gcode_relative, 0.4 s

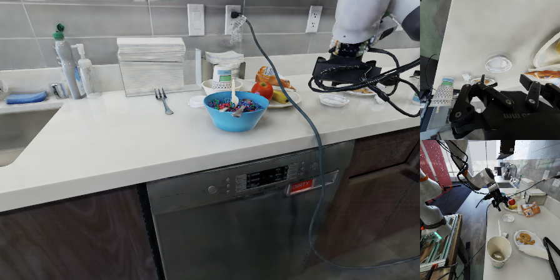R 523 -29 77, 28 -62 -73, 91 41 0, 88. Camera 197 662 248, 73 -46 -50, -54 -84 0

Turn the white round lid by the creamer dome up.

G91 G1 X0.5 Y-0.6 Z-15.8
